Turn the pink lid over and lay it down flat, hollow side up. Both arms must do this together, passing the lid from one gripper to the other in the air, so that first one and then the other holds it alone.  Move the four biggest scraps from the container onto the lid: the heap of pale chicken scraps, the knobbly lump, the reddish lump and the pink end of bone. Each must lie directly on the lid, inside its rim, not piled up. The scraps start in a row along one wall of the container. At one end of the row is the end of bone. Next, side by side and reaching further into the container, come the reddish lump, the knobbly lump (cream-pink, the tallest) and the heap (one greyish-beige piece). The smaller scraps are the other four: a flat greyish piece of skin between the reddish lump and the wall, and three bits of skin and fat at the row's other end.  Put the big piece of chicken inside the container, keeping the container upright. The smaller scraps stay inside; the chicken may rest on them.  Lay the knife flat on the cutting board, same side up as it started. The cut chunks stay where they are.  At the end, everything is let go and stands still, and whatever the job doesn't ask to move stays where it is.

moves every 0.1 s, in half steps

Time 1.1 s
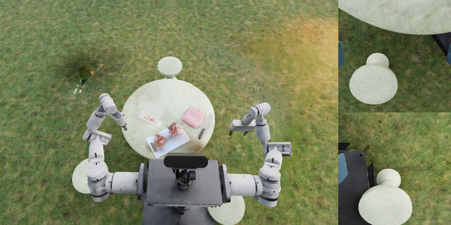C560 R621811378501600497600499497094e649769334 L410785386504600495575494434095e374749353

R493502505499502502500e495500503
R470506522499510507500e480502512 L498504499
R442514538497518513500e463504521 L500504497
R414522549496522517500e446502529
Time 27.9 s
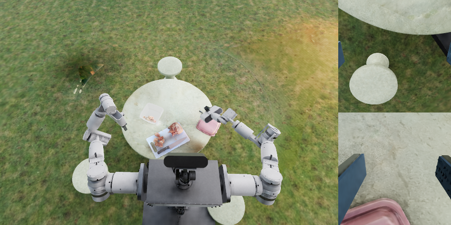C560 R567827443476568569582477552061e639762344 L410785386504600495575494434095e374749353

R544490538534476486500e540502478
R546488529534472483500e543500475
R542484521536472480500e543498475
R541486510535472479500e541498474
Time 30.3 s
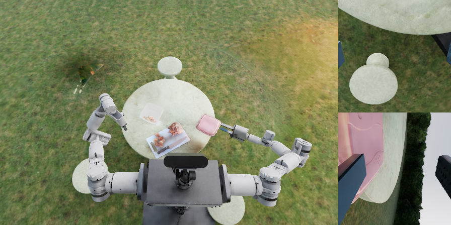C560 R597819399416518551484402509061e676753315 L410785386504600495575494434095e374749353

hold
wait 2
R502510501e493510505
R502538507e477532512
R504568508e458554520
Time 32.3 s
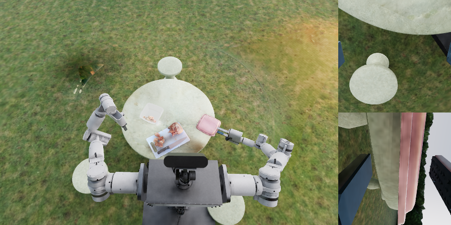C560 R594839401416518551484402509049e663769320 L410785386504600495575494434095e374749353

R488502508
R488500508
R488500508
R489500507
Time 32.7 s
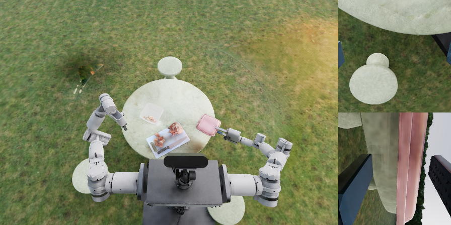C560 R591839402416518552484402509048e661769321 L410785386504600495575494434095e374749353

R493500502500500500460
R497500500500500500460
R500500500500500500463
R502500501500500500477
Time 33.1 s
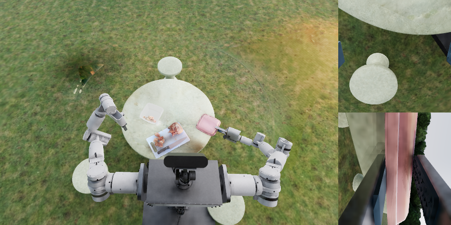C560 R590837404416516552486401508021e661769322 L410785386504600495575494434095e374749353

R502502501500500500481
R500502500500500500481
R500502500500500500481
R500492500
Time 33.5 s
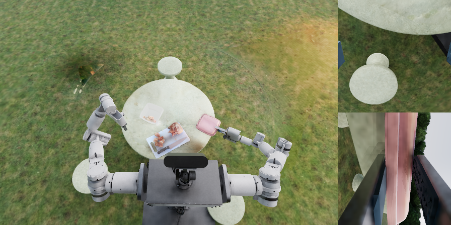C560 R590837404416516552486401508021e661769322 L410785386504600495575494434095e374749353

R500480500502500504490
R502476501503500505490
R499478502502500504490
R499478502502500504490
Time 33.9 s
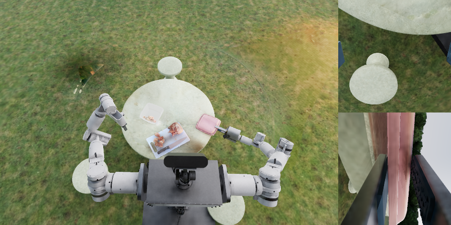C560 R589833404416513552489401507018e662768321 L410785386504600495575494434095e374749353

R499476502503500505490
R496476502503500505490
R496476505503500505490
R495476503
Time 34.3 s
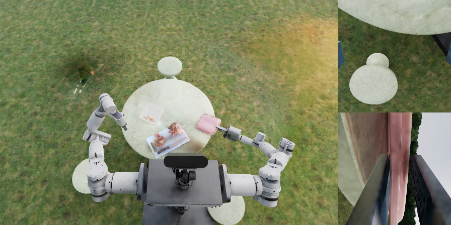C560 R588829404415510552492400505015e663767320 L410785386504600495575494434095e374749353

R495476503502500504490
R496478505503500505490
R495478503503500505489
R493478505502500504490
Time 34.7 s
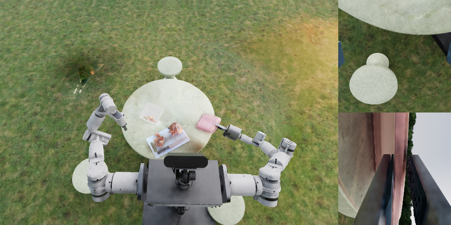C560 R587823405415505553496400503011e664767320 L410785386504600495575494434095e374749353

R493478505502500504490
R492478504503500505492
R492478507503500505493
R491478505503500505493
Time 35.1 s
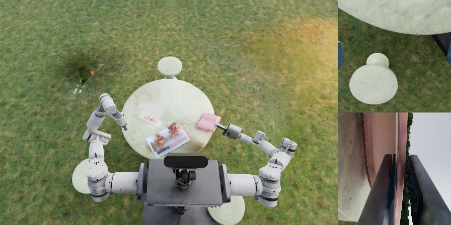C560 R585820406415503552498400501008e665766320 L410785386504600495575494434095e374749353

R491478505503500505493
R495488503
hold
hold
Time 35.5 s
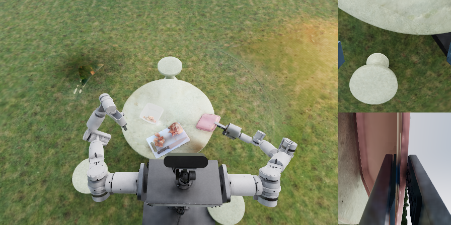C560 R585818406415501553499400500008e665766320 L410785386504600495575494434095e374749353

hold
R462476503509490495494e495488519
R382426500530468485494e482464555
R337392490546456478494e472444577
R372412484539466480494e480448561
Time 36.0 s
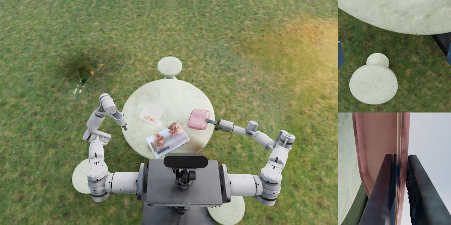C560 R561801406406500533492403476007e661759330 L410785386504600495575494434095e374749353

R447456493516486493494e492474527
R490492497
hold
hold
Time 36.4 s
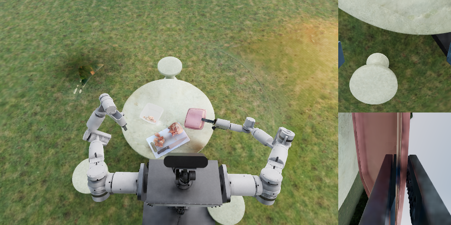C560 R556799404404501529490405472007e659756334 L410785386504600495575494434095e374749353

hold
R486494499505494497494e493496509
R446482487522482489494e475484531
R399470476543468478494e452464557
R369460462562454470494e430442575
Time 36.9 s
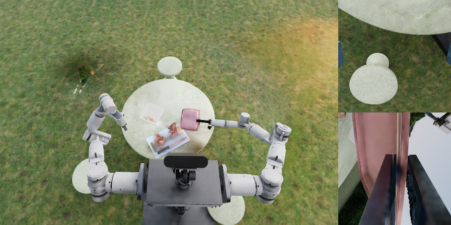C560 R546797401402507517486412455007e655753339 L410785386504600495575494434095e374749353

R361458453578444463494e413420584
R367460452592436458494e397396581
R390472461599434456494e389380568
R416480477600436455494e391372546
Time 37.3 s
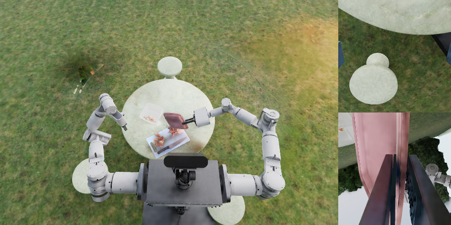C560 R517789392410542485504473404007e632729357 L410785386504600495575494434095e374749353

R438480494595440458494e396376527
R464480512583448464494e410390510
R479482517562462470494e430416498
R489486514538478482494e458448495
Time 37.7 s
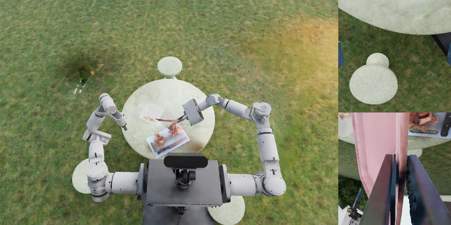C560 R509784394430570488537521409007e615708360 L410785386504600495575494434095e374749353

R495494506513490493494e481480498
hold
hold
hold
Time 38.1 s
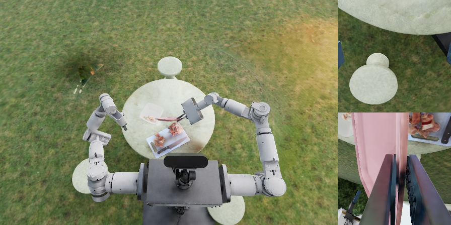C560 R509784395431572489539524411007e613706359 L410785386504600495575494434095e375749353

hold
L506500502501504498500e502498501
L527500508502514494500e505498504
L556500517506526487500e512496510
L582498522508536481500e517494511
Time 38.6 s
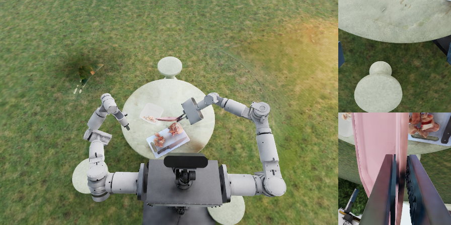C560 R509784395431572489539524411007e613706359 L418785389510599497563491423095e376749354

L602496523510544478500e522492515
L619490521514552476500e527490517
L629486518517556473500e529490518
L634482515520556472500e529488518
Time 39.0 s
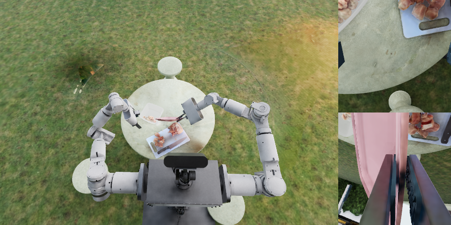C560 R509784395431572489539524411007e613706359 L444783393529596500526493404095e382747357

L631476510521554473500e530488517
L627474504521552473500e530488517
L618472500521548473500e527488514
L603472496520542478500e524488512
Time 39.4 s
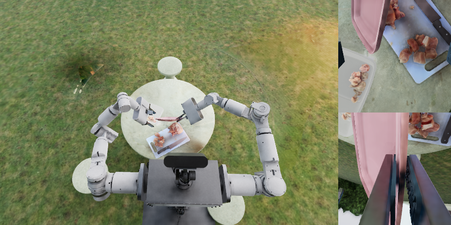C560 R509784395431572489539524411007e613706359 L471777394547588501487508401095e387744361

L586476495517534483500e522490510
L561482495513524487500e515492507
L534488496507512491500e507496503
L511496499e502500501
